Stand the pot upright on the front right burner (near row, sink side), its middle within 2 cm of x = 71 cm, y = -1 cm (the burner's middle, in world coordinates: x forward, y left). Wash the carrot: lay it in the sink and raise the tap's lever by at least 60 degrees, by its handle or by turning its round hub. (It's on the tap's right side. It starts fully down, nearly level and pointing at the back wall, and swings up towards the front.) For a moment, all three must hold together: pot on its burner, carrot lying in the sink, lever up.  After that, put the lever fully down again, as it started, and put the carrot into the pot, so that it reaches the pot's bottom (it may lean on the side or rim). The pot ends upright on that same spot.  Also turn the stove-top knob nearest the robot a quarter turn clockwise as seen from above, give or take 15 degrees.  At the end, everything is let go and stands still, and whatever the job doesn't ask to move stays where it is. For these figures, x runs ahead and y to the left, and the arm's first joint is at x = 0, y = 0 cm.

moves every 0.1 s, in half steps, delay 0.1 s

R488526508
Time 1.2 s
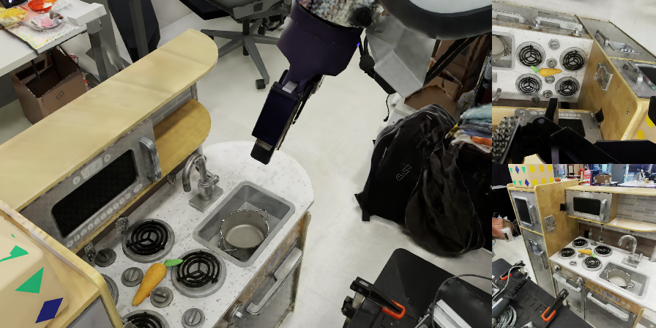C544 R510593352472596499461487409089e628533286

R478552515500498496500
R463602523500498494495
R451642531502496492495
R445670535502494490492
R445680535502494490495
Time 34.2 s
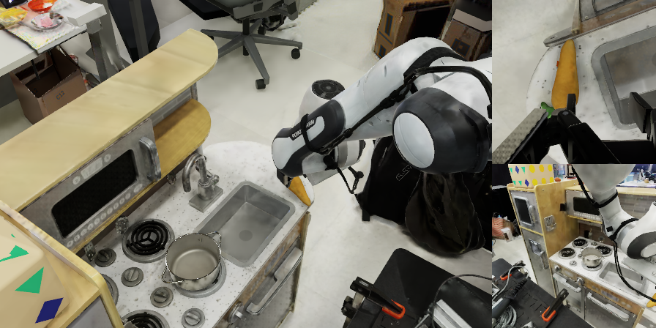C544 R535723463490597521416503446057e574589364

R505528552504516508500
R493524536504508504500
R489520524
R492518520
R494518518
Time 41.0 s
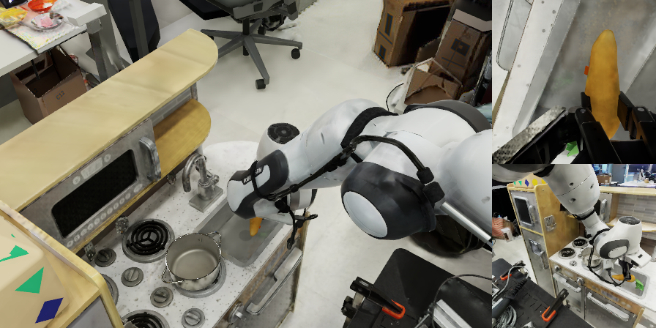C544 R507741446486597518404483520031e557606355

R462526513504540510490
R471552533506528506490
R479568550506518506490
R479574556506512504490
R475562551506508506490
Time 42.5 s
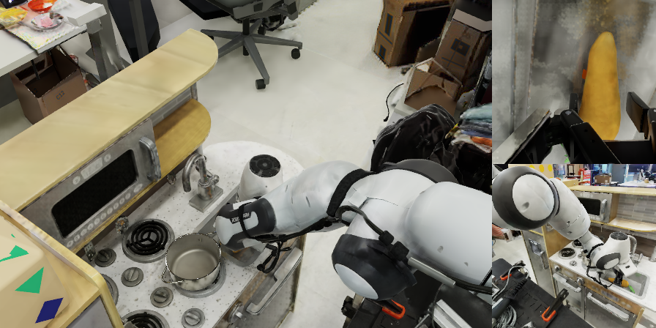C544 R500760447487597521411479540053e556630352

R494488516
R492490508
R494494504
R496496500
hold
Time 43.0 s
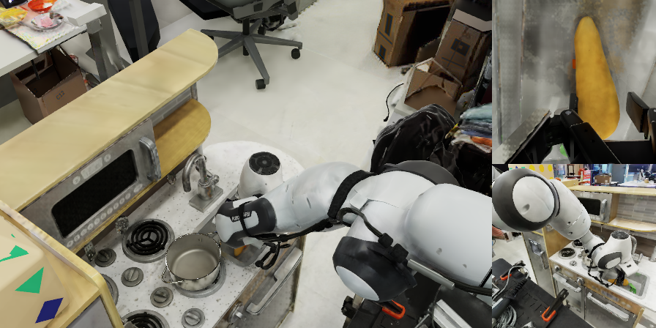C544 R499759449486596522411478541053e556631352

hold
hold
hold
hold
R504480492498502502500
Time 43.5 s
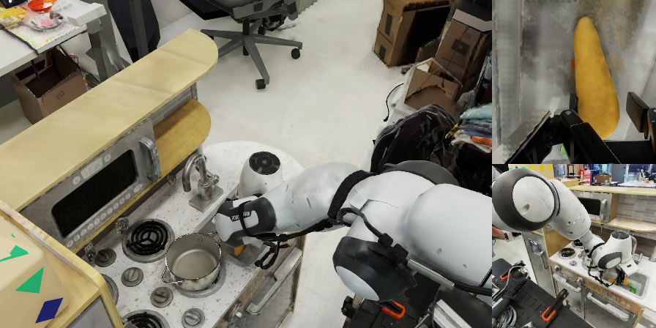C544 R499759449486596522412478541053e556631352

R506460488496506506500
R510426482494514512500
R511396476490520518500
R507386472485526526500
R505386470479532532500
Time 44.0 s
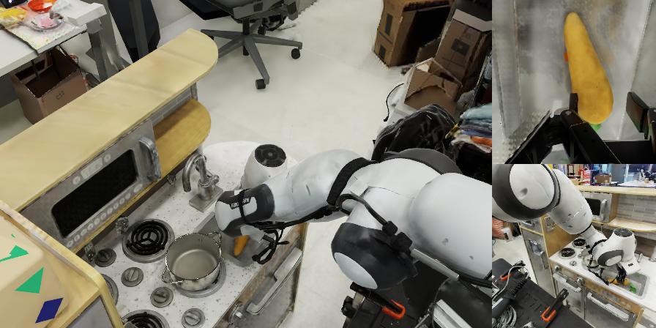C544 R499752450482596522417473550053e556624353

R499404476477538539500
R494422484475544543500
R490438492473550547506
R486448500475552547506
R480452504475554549508
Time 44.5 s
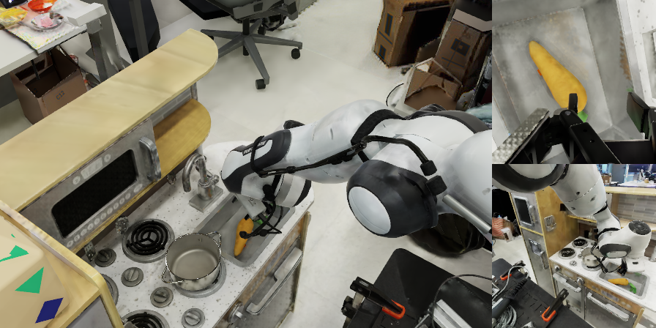C544 R498738451462591515445465576056e562610360

R478454508475556549500
R474452511475556549500
R474450517475556547500
R474450521477556547505
R471452525477558547500
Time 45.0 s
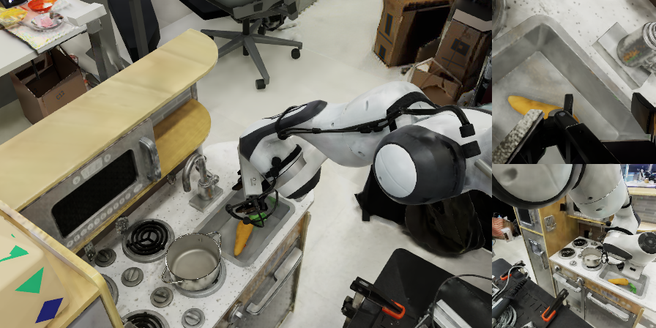C544 R494732454440578517489470595062e572609366

R473458527477558547506
R473464527477558545500
R473474529479554544500
R471482531479552540500
R461508539485540528500
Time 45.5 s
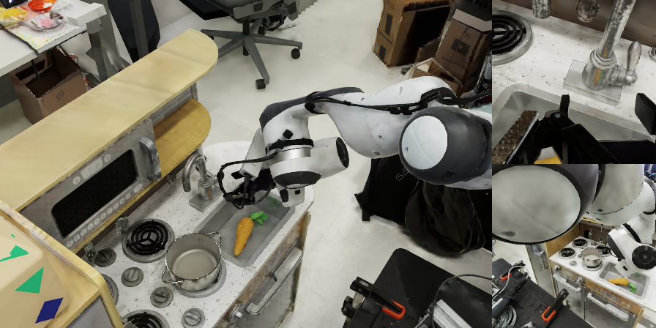C544 R489724459426560530531491595068e580612370

R449530545490528518500
R441548543496518508500
R433556536498510502500
R439548525
R450536519
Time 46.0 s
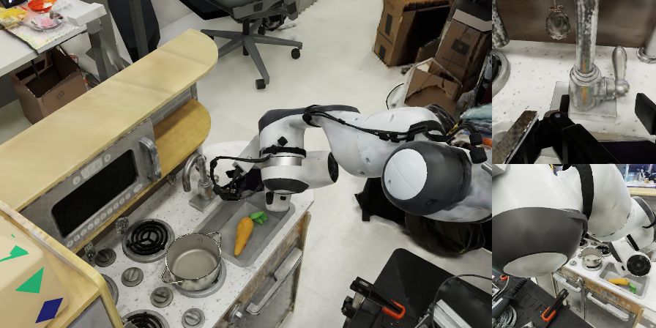C544 R482730467425554537545502589068e576626367

R464518513
R480508514
R490502512
R496500510
R496500506
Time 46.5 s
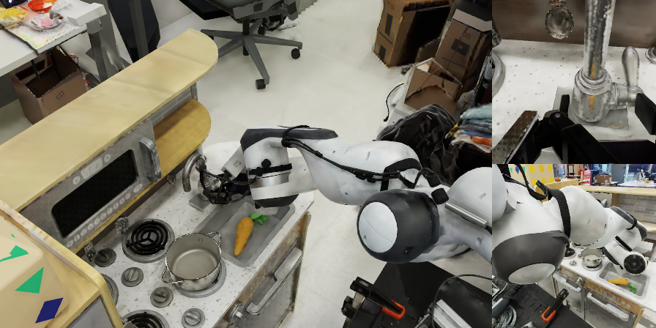C544 R477733468425554539546501589068e569638359

R494500500
R492500496
R492502496
R496502496
hold
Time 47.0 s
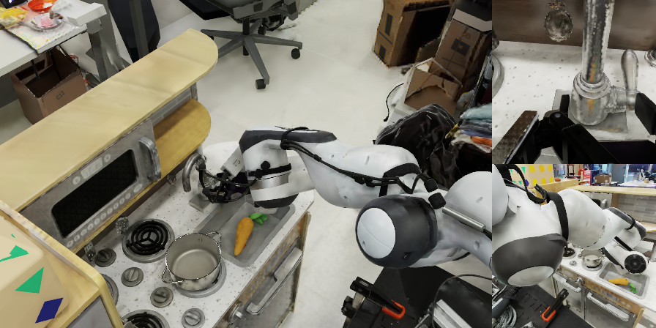C544 R477733469425554538546500589068e568640358

R504502502
R506502502
R504500502
hold
hold
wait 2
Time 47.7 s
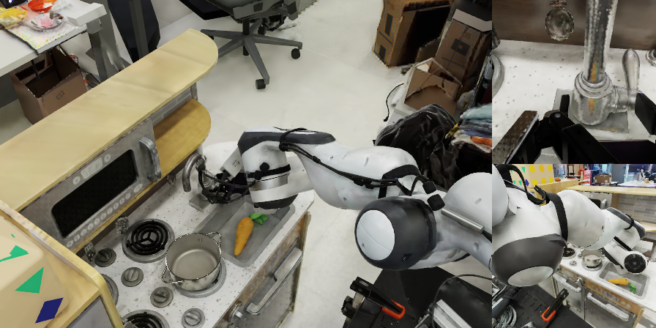C544 R477733468425554538546500589068e568640358

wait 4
R496500498
R492500494
R488502490
R486504488
R486504486
R486506486
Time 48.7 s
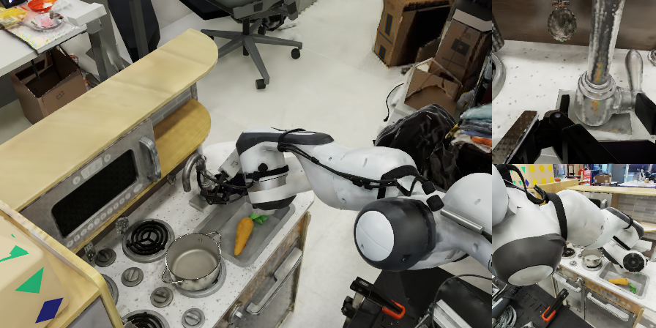C544 R476733468425554538546500589068e568640358

R486506486
R486506486
R482508482
R484510482
R488512482
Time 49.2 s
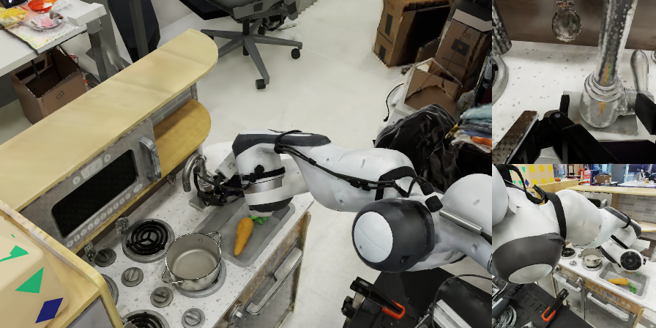C544 R475733467426555539547500588068e567640357

R490516480
R490518480
R492518480
R492518480
R492518480
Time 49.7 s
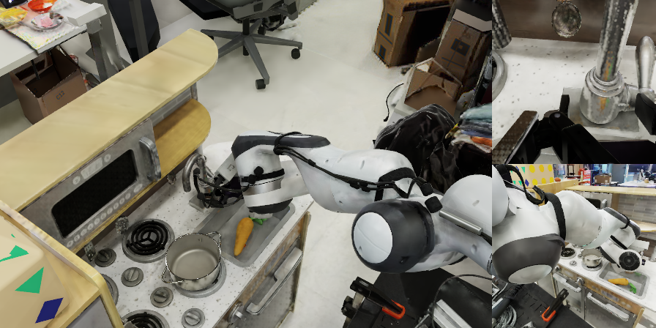C544 R475735466427556540548499588068e567641357

R492518480500496504500
R492520480500496504500
R492520480500496504500
R492518480498496506500
R492518480498496506500
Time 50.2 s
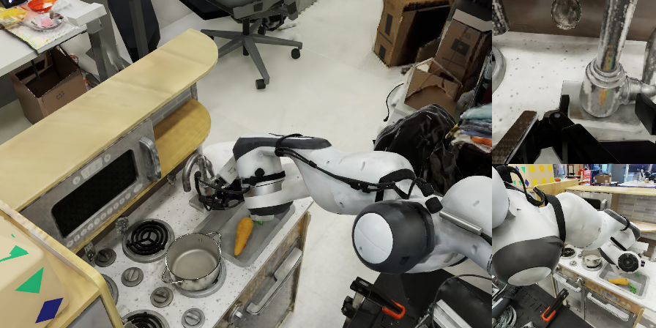C544 R476737466428556540548498588068e567641357

R492514482500494506500
R492508488500494506500
R494502494500496506500e496500498
R496496500500496506500
R504492508502496504500
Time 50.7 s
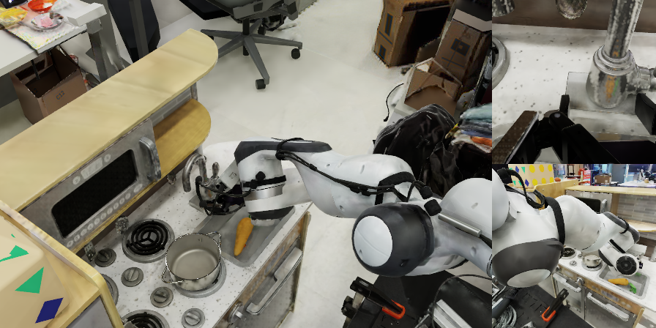C544 R477740464427556539548500588068e567642356

R506484516504496504500
R504482516502496504500
R506480516502496506500
R508482516500496506500
R510484516500496506500
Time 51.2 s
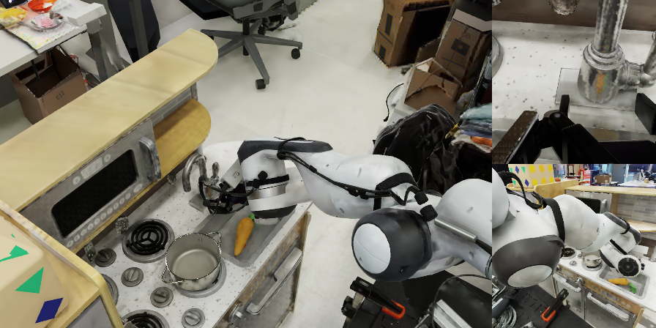C544 R478740465428556540547499588068e567643356

R508484514500496506500
R502482510500496506500
R496480508498496506500
R492478506498496506500
R490478506498496506500
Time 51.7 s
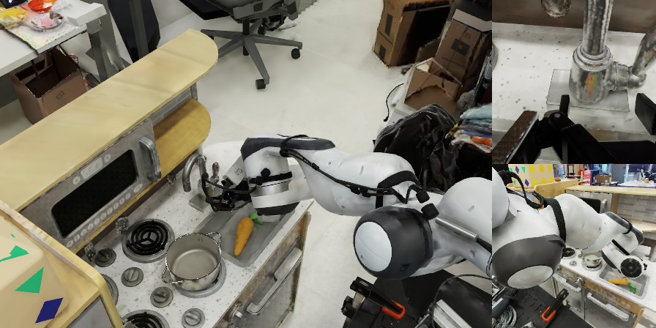C544 R480738467427556540547498588068e568642357

R492482504498496504500
R494486502
R494490500
R492490498498496504500
R492490498498496504500
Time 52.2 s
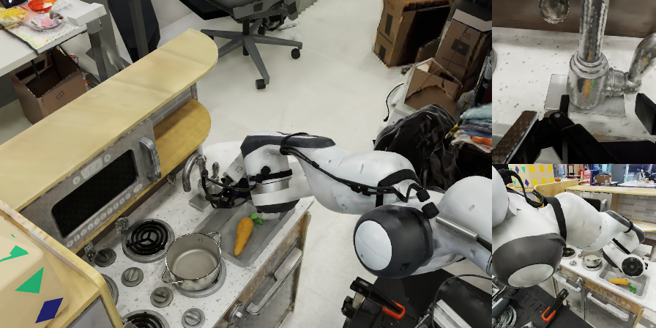C544 R480737468427555540547498588068e568642357

R494492498
R496494500
hold
hold
R500502496
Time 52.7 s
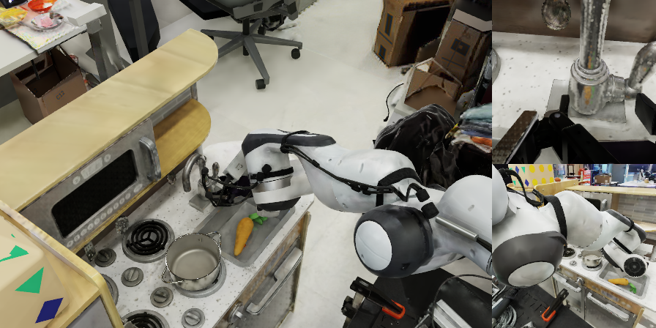C544 R479736468425554539546500589068e568641358

hold
hold
hold
hold
hold
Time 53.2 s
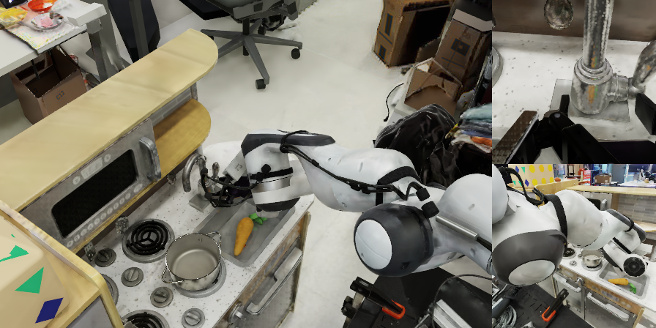C544 R478736468425555538546501589068e568641358

R504500502
R502502500
R500504500
R496506496
R492506492
R488506488
R484506486
R482506486
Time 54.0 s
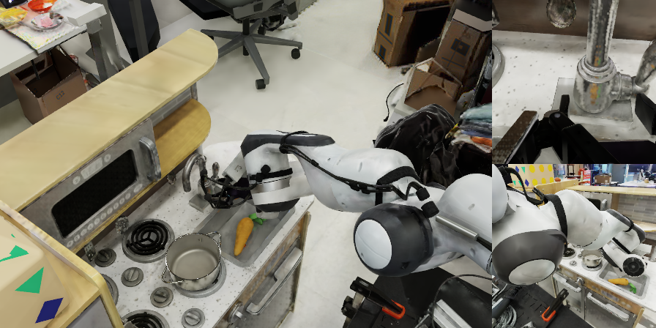C544 R478737467425555538545501589068e568641358

R482504486
R482506486
R482506486
R480502486
R478500488
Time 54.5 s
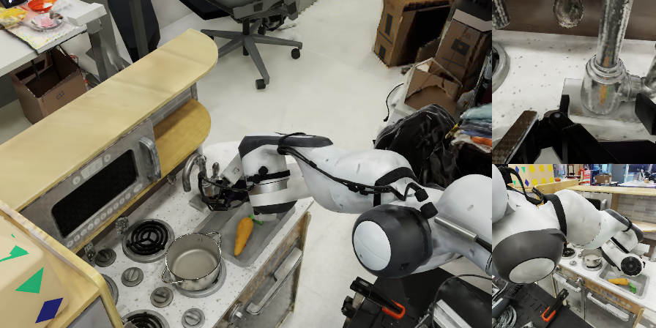C544 R477737465425555538545501589068e567641357

R478496490
R476492489
R474490491
R472486491
R470484493
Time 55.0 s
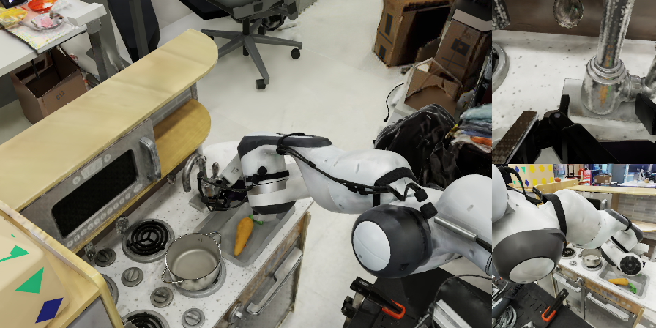C544 R476737465426555538546500589068e567640357

R470482493
R470482493
R472486491
R474490491
R474492491
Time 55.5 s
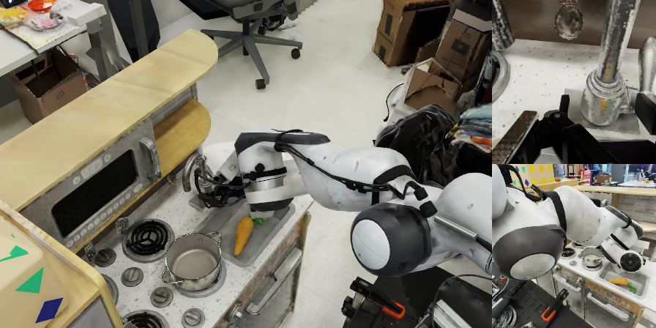C544 R475734466425554539546499589068e566639357

R476492491
R476494491
R482496494
R488498498
R494500500
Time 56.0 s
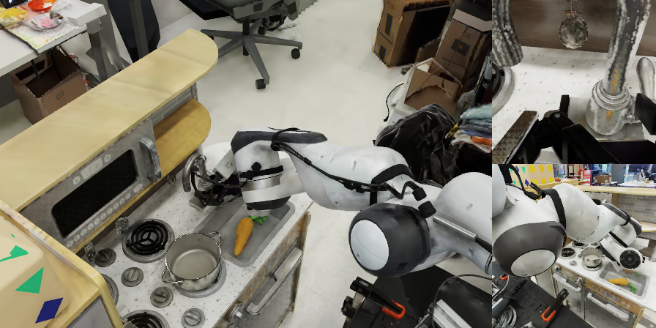C544 R472732466425554539546500589068e565639357

R496500502
R500496506
R506494510
R506492508
R508492504
R510492500
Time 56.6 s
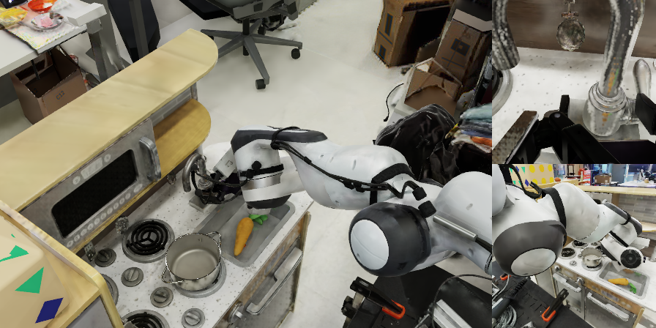C544 R473731467425554539546499589068e565638357

R510492498e498464512
R514486492e502442520
R518480486
R510482484
R506486484
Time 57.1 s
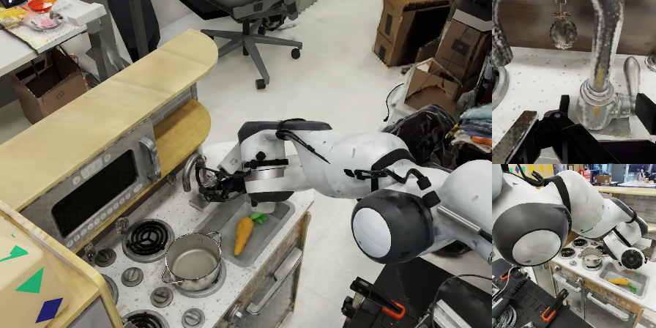C544 R476730467426554540547499588068e566632360

R500492486
R496498488
R492500488
R492500492
R492498494
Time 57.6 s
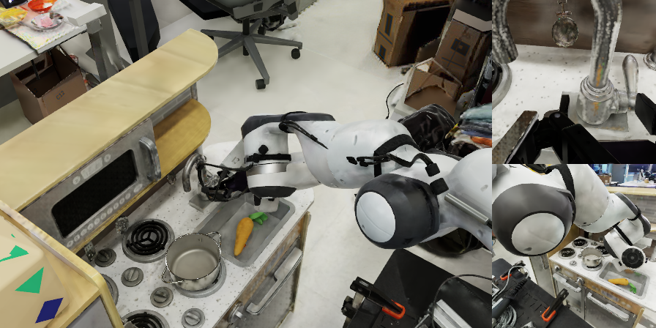C544 R477729466426555539546499589068e567627361

R494496498
R496496500
R498496502
hold
hold
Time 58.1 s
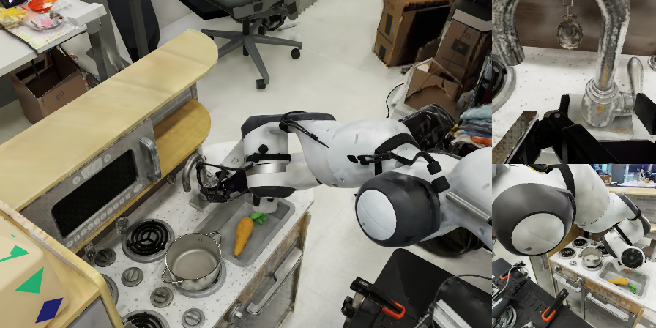C544 R476728465425555538546500589068e567626362

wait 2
R514490492
R526480485
R545470473504490492500
R561462465506482486500
R557472459513468474500
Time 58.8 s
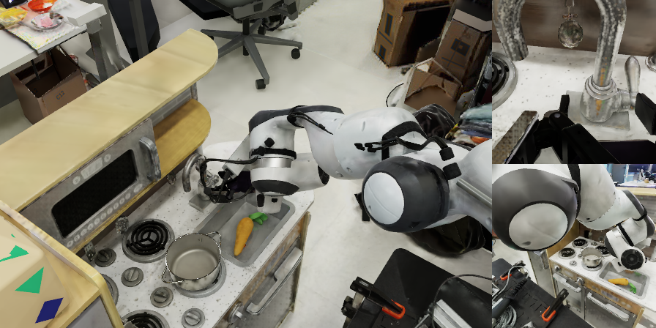C544 R479726464425554538544498590068e569621364

R551484453517456466500
R541504451521444456500
R535518451523438451500
R533526455525438447500
R529528459527438447500
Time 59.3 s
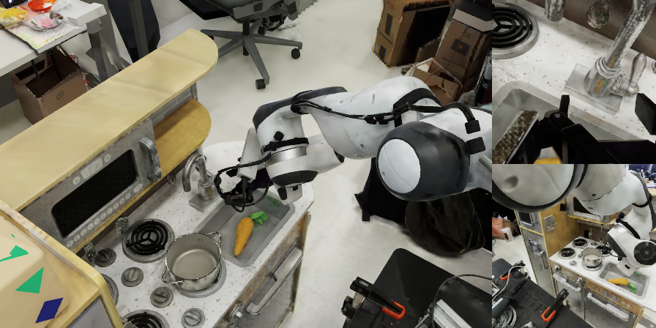C544 R487724458428565525513478597068e571608366

R527524463527438447500
R525522467527438449500
R527518471529438449500
R527518473529438449500
R527516473531436449494
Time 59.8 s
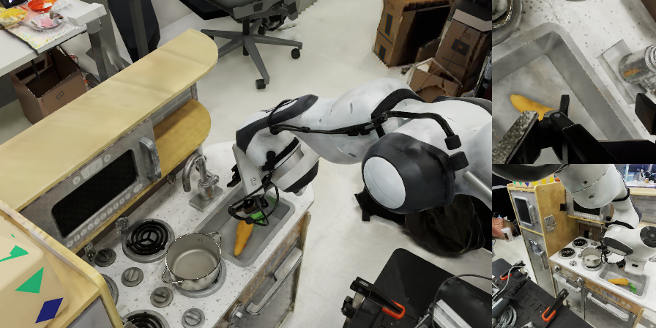C544 R493730451443582512467464587068e565605362

R525516473531434449495
R523514475533434449494
R523512475533434449500
R521510476533434449500
R520508480535432449500
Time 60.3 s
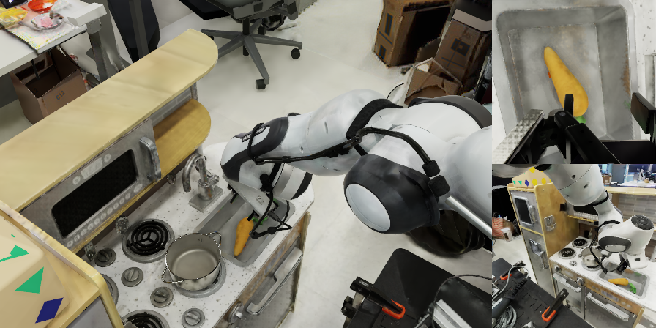C544 R499735445466593509426467559061e557603356

R516506484535438453500
R512502490533442457500
R506498496529454467500
R500496502525466475500
R494492510518478484500
